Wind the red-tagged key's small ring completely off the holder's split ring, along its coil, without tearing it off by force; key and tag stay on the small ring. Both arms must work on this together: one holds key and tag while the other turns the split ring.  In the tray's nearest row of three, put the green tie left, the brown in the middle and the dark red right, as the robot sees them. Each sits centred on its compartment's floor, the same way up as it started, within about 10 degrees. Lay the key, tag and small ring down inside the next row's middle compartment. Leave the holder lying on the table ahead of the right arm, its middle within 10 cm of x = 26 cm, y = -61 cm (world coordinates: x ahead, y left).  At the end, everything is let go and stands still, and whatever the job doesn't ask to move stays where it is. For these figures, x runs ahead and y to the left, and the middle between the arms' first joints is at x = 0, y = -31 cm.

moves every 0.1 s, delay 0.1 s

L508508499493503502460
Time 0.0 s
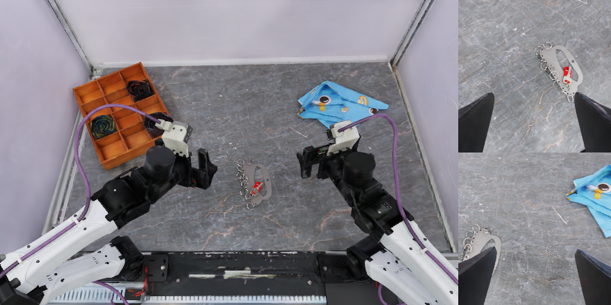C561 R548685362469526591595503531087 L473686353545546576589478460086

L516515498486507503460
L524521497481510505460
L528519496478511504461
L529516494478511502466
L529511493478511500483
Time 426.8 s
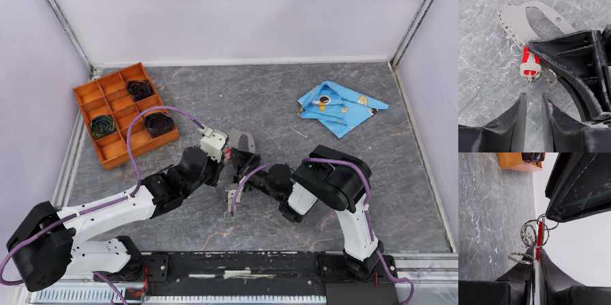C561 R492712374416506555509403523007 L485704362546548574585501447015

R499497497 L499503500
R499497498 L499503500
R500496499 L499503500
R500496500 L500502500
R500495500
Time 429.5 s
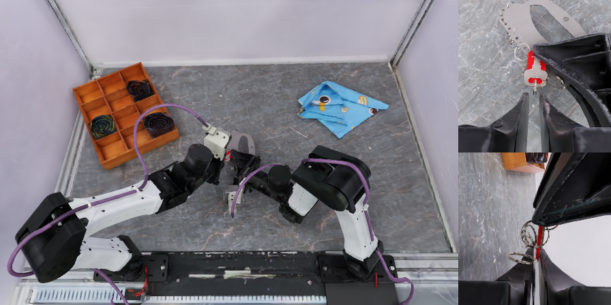C561 R492713373416507554508403524007 L485708365544552574585502448010

R500494500 L505491505503501497500
R500494500 L504491505503501497500
R500495500 L503493504502501498500
R500494501 L502496503
R500494501 L501498501
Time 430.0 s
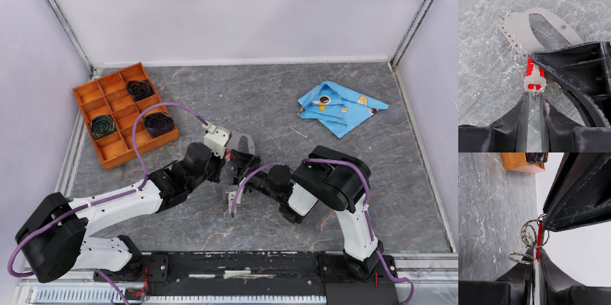C561 R492713373416507554508403524007 L486706366545549574585501447010

R500495500
R500495500
R500495501 L499502499
R500495500 L499502499
R500495500 L499502499
R500495500 L499502499
R500495500 L499502499
R499494500
R500495500 L499502499
R499495500
R499495500
R499495500
R499495500
R499495500
R499495500
R499495500 L499501499
R499495500 L498501499
R500495500 L498501499
R500495500 L498501499
R500495500 L498501499500500500495
R500495500 L498501499500500500495
R500495500 L498501499
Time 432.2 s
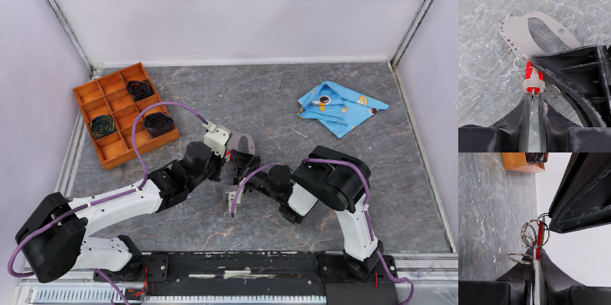C561 R492713373416507554508403524007 L487705366546548574585501447006

R500495501 L498501499
R500495500 L498501499
R500495500 L499501499
R500495500 L499501499500500500496
R500495500 L499501499
R500495500
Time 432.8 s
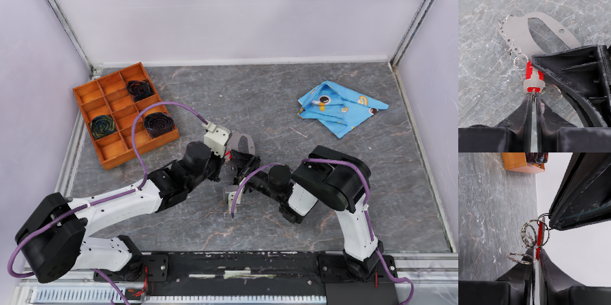C561 R492713373416507554508403524007 L487705366546548574584501446003

R500495501
R500495501
R500495501
R500495501
R500495501
R500494501
R500494501
R500495501
R500495501
R500494501
R500494501
R500495501
R500495501
R500494501
R500495501
R500495501
R500495501
R500494501
R500495501
R500495501
R500495501
R500494501
R500495501
R500495501
R500495501
R500495501
R500495501
R500495501
R500495500
R500495500 L500502500495500503499
R500495501 L500504499490500506499
R500495500 L499505500486500509499
R500494500 L498507499483499511499
R498494499 L497507497481499511499
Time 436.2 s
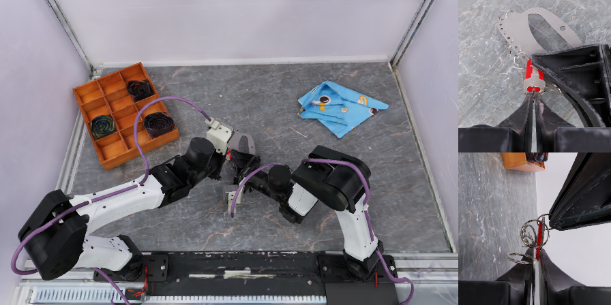C561 R492713374417507555508403524007 L487706367544554571584502446002

R497494498 L497508496480499512499
R497494498501498502495 L496508495480499512499
R497494497501498502495 L495508494479499512499
R497493497502497502495 L495507494479499512499
R497492497503497502495 L495506493479500512499
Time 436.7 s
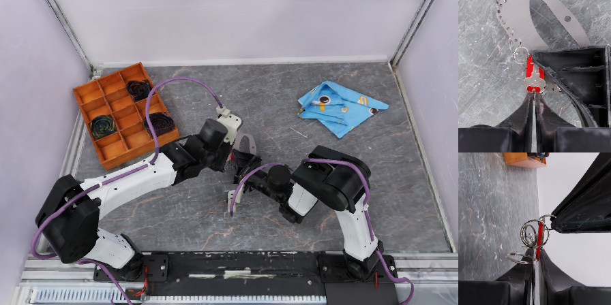C561 R493714374417508556508404525007 L488706368536572559584502446002

R497492497503498502495 L495506493480500512499
R497491497503498502495 L494505493480500512499
R497490498503498502495 L495505493480499512499
R497490498503498503495 L495504493480499512499
R497490498503498503495 L495504493480499512499
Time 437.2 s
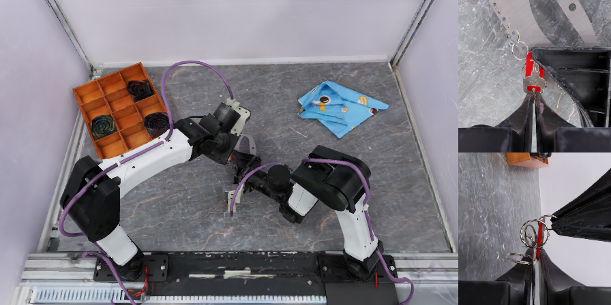C561 R493715374417509555507404526007 L488707368525587543584503445002

R498489498504498503495 L495503494481499511499
R498488499504499503495 L495501494486499508499
R498488499504499503495 L495500494491499505499
R499487500504500504495 L495499494495499502499
R501487502504501504495 L497498497497499501499
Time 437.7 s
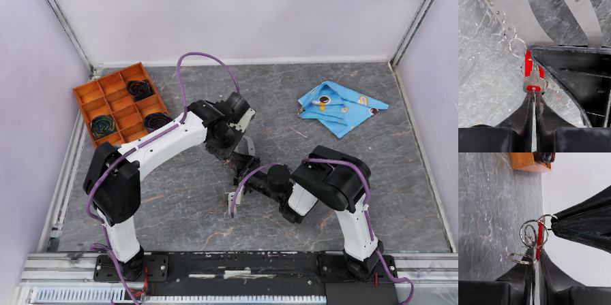C561 R492715373416510553505404526007 L487709367515595528584502445002

R502487503504502504495 L498498498497499501499
R502487504503503504495 L498497499
R503487504503503504495 L499498499
R503488504503503504495 L499499499
R502489503503503504495
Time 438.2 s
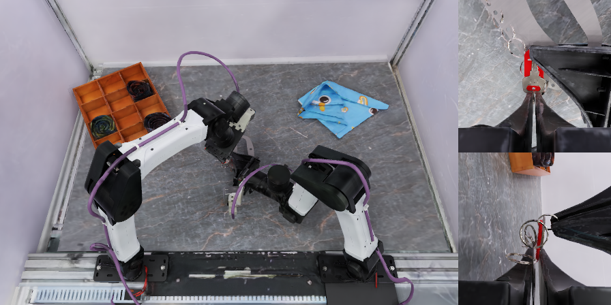C561 R491715373415509552505404526007 L487708367515596525584502445002

R502489503503503504495
R502489503503502504495
R502489503503502504495
R502489503503502504495
R502489503503502504495
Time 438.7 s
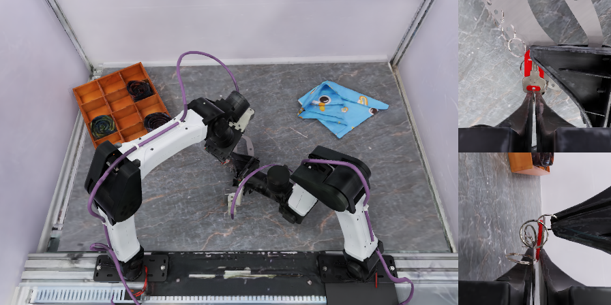C561 R491714372415509552505403526007 L487708367514596525584502446002

R502490503503502504495
R502490503503501504495
R502490503503501504495
R502490502503501504495
R500490501503501504495
R500490501503501504495
R501489501503501504495
R501489502503501504495
R500489501503500503495
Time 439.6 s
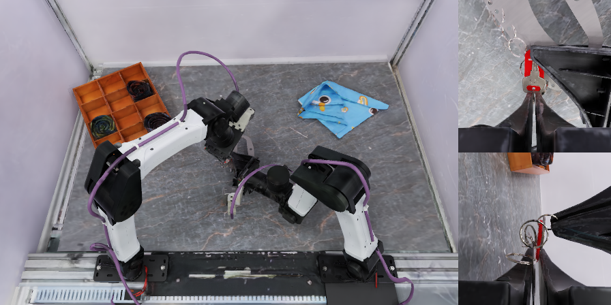C561 R491714373416509553506404526007 L487708367515596525584502446002

R500489500503500503495
R500489500503500503495
R499491499496500508495 L499497499507500496499
R498493498490500512495 L499494499514500491499
R497494496484500516495 L498492498520500487499
R496491496482500519495 L498487499524500485499
R496490495482501519495 L499486499524500486499
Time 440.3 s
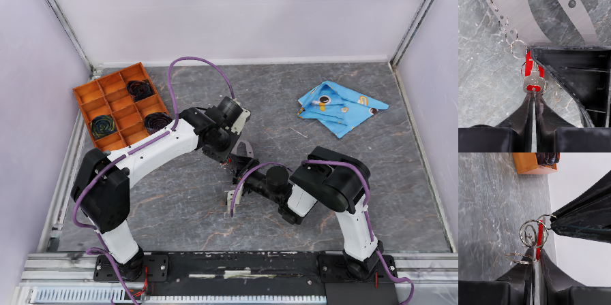C561 R491716371415510552512408537007 L486708366523591535584499446001

R496492494481501518495 L499488499524500488499
R495493492483501515495 L497490496520499490499
R495493492486501513495 L496492494517499492499
R497493493490502510495 L497493495513500493499
R498494493493502508495 L498495495510500495499
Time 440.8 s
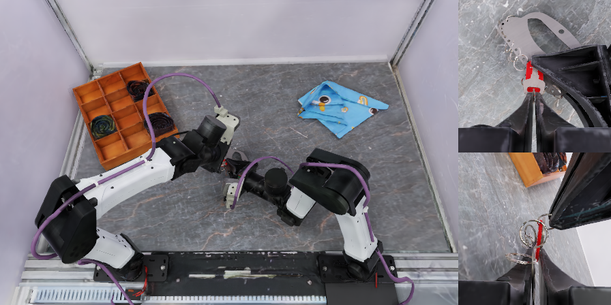C561 R488716368414507551526421555007 L484706364534577554585500447001

R498494494495502506495 L498496495509500496499
R498494493495501506495 L497496493508500496499
R499495494496501505495 L497498493507500497499
R500495494497501504495 L497498492505500498499
R500495494498501503495 L498499493505500498499
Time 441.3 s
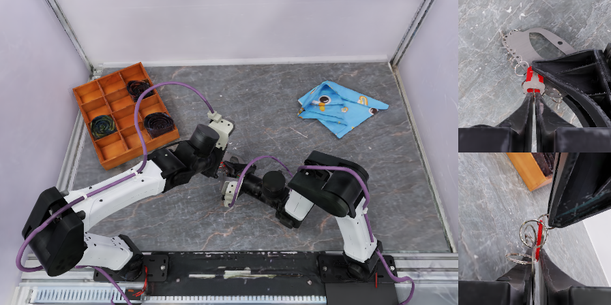C561 R487716366415506552531427560007 L483705363537571560585501447001

R500495495 L499499494504501498499
R502495497 L499499495503501498499
R503495498 L500499496
R502495498 L500499496
R502495497 L500499496
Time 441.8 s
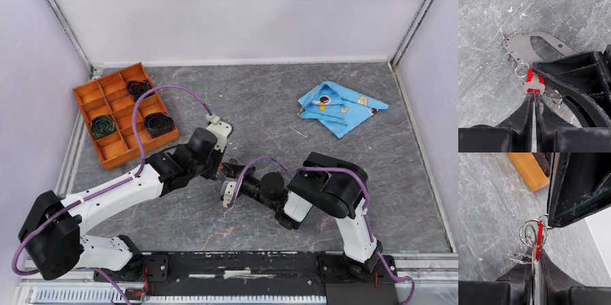C561 R486716366415506552533428562007 L483705362537569562585501447001

R502494498 L500499496
R502495498 L500499496
R502496498 L500500497
R501498499 L500502498
L499503499
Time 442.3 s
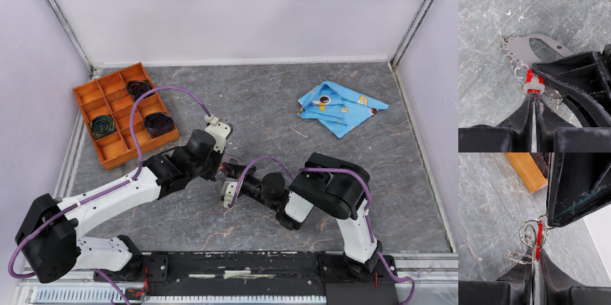C561 R486715365415506552533428562007 L483704361539567563585500447001

L499503499
R500498500 L499502500
R499498500 L499502500
R499498500 L499502500
R499498500 L499502500
R500498500 L499502500
R500497500 L499502500
R500497500 L499502500
R500498500 L499502500
R500498500 L499502500
R499497500 L499502500
R499497500 L499502500
R499498500 L499502500
R500498500 L499502500
R499497500 L499501500
R500497500
R499497500
R500497500
R499499499 L498502498
R498501498 L497504497
R499500499501500502514 L497503497
R500498501501500502509 L498503498
R501496502501500503507 L498500499
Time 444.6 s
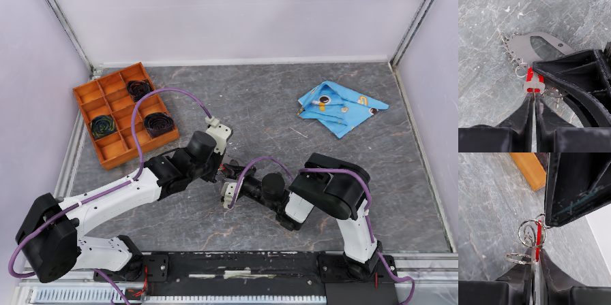C561 R487716365415507553533429562012 L482706360538569562584501447001

L505491504503500497499
R498500498 L507489505504500496499
R498500498 L507489505504500496499
R498500498 L505487505504500496499
R498500498 L502486506504500496499
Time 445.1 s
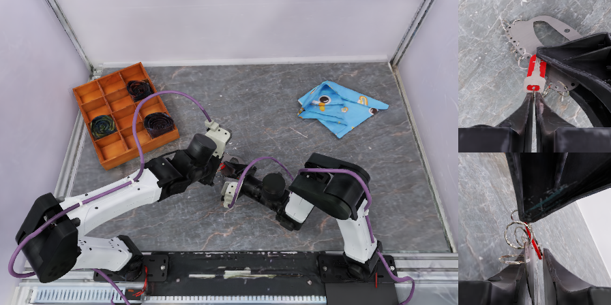C561 R487715365415506553534429561016 L480708359536571561585503447001

R498500498 L498485506503500496499
R499500499 L495483507502500497499
L491480507500501498499
L488478509498501499499
L488473511498502499499
